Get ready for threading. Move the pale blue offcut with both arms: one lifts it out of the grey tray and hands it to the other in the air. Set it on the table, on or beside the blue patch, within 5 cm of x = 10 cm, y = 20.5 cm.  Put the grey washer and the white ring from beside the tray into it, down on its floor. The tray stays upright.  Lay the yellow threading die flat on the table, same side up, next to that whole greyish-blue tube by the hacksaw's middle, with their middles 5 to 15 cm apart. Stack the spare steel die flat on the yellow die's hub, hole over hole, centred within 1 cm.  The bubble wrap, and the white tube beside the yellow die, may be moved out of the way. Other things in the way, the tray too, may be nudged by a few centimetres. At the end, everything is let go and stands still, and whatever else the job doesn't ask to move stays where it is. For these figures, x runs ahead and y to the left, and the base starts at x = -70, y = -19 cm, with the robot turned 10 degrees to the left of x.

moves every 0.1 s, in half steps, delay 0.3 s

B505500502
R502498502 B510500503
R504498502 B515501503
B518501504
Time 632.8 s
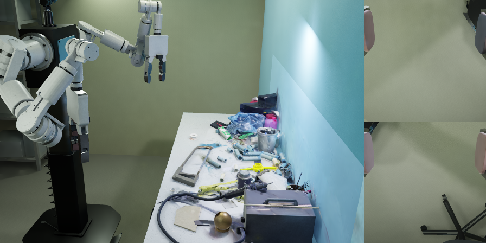C520 R389664595495600501550503413101e365612549 L454637812493600497426493433102e429595844 E500543

B519501504
B519501504
B519501504
B520501504
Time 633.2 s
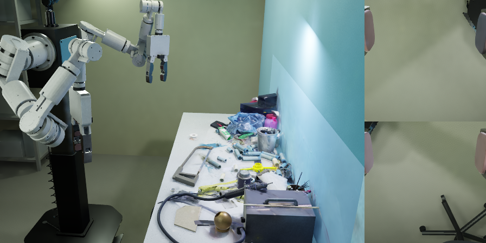C520 R392664595495600501550503414101e368612549 L457637812493600497426493433102e432595844 E500543

B520501504
B520502504
B520502504
B519502505
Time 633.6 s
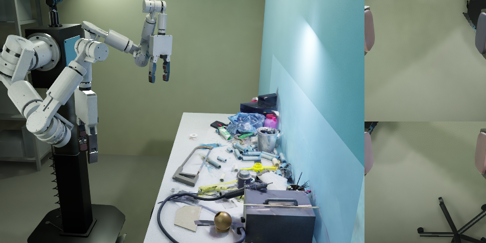C520 R398664595495600500551503414101e374612549 L461637812493600497427493432102e436595844 E500543

B519501505
B519501505
B519501504
B520502504
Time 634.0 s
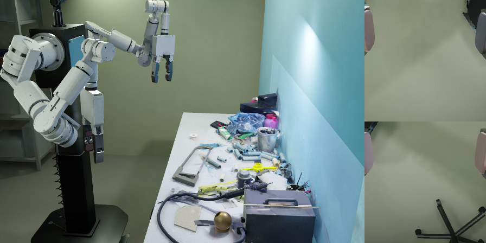C520 R404664595495600500552503414101e380612549 L466637813493600497427493432102e440595844 E500543

B520502504
B520502505
B520501505
B520501504
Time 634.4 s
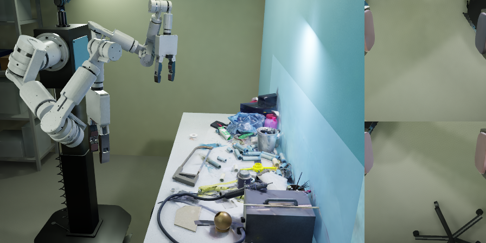C520 R410664595495600500552503415101e386612548 L470637813493600497428493431102e444595845 E500543

B519501505
B519502504
B519502504
B520502504
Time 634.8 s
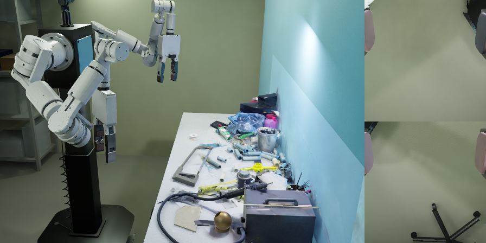C520 R416664595495600500553503415101e393612548 L474637814493600497428493431102e448595845 E500543

B520501505
B520501505
B520501505
B519502504
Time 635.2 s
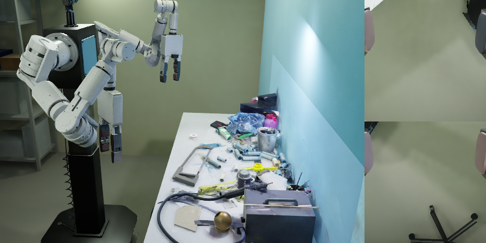C520 R422664595495600500553503416101e399612548 L478637815493600497429493430102e452595845 E500543

B519502504
B519502504
B519501504
B520501504
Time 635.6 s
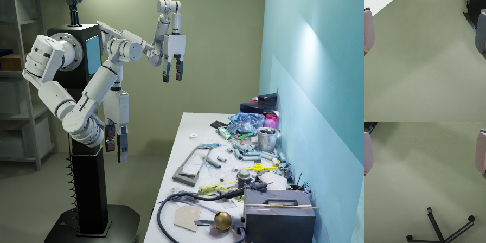C520 R428664596495600500554503416101e405612548 L483637815493600497429493430102e456595846 E500543

B520501505
B520501505
B520502504
B519502504
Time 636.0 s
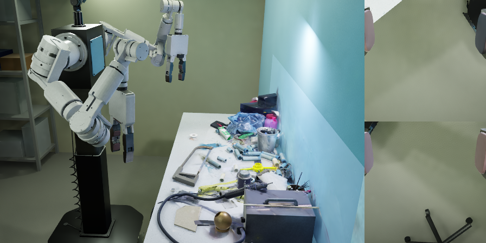C520 R433664596495600500555503416101e411612549 L487637816493600497430493429102e460595846 E500543

B519502504
B519501504
B520501505
B520501505
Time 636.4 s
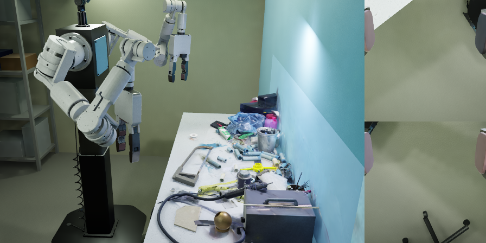C520 R439664596495600500555503417101e417612549 L491637817493600497430493429102e464595847 E500543

B520501505
B520502504
B520502504
B519502504
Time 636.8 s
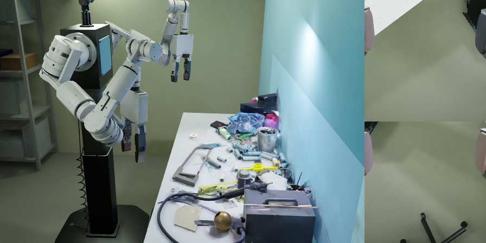C520 R445664596495600500556503417101e424612549 L495637817493600497431493428102e468595847 E500543

B519501505
B519501505
B520501505
B520501504
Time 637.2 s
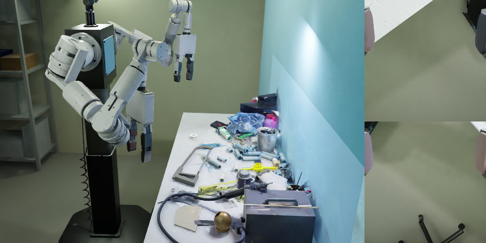C520 R451664597495600500557503418101e430612549 L500637818494600497431493428102e472595848 E500543

B520502504
B520502504
B519502504
B519501504
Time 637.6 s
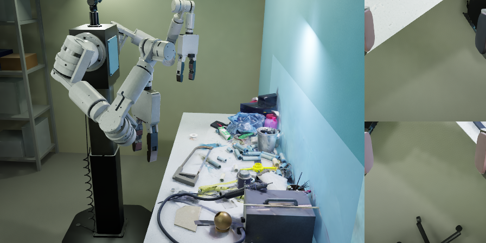C520 R457664597495600500557503418101e436612549 L504637819494600496432493427102e476595849 E500543

B519501504
B520501505
B520501505
B520501504
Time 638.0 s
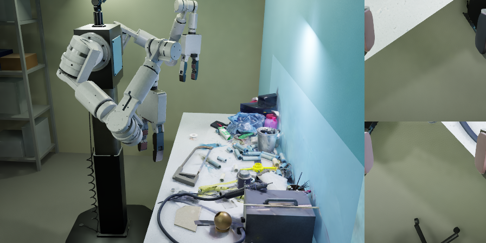C520 R463664598495600500558503418101e442612550 L508637820494600496432493427102e480595849 E500543

B520502504
B519502504
B519502504
B519501505
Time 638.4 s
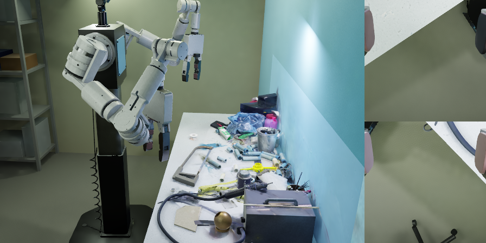C520 R469664598495600500558503419101e449612550 L512637821494600496433493426102e484595850 E500543

B520501505
B520501505
B520501504
B520502504
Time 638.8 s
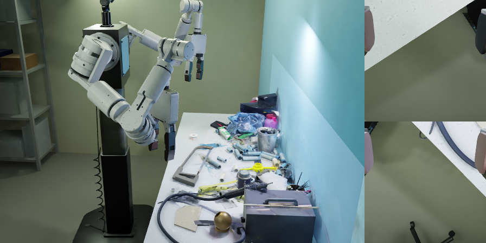C520 R474664599495600500559503419101e455612551 L516637822494600496434493426102e488595850 E500543

B520502504
B520502504
B520501504
B519501504
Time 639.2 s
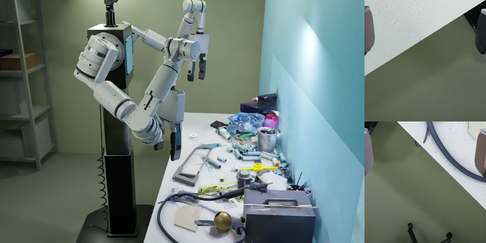C520 R480664600495600500560503420101e461612551 L521637822494600496434493425102e492595851 E500543

B519501505
B519501505
B520501505
B520501505
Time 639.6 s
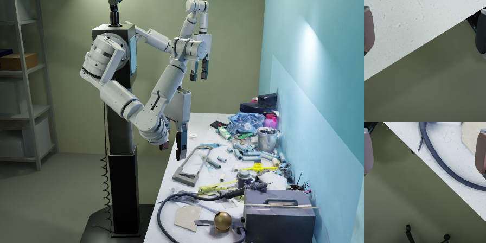C520 R486664600495600500560503420101e467612552 L525637823494600496435493425102e496595852 E500543

B520501504
B520502504
B520502504
B520502504
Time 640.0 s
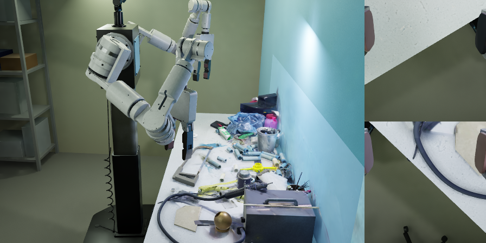C520 R492664601495600500561503421101e473612552 L529637824494600496435493424102e500595853 E500543

B519501505
B519501505
B519501504
B520501504
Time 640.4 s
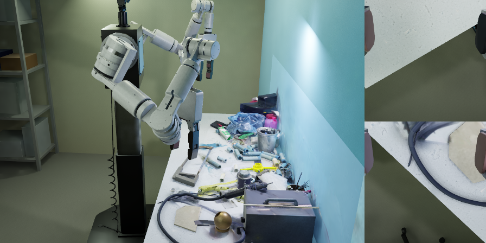C520 R498664602495600500561503421101e480612553 L533637825494600496436493424102e504595853 E500543

B520501504
B520501505
B520502505
B519502504
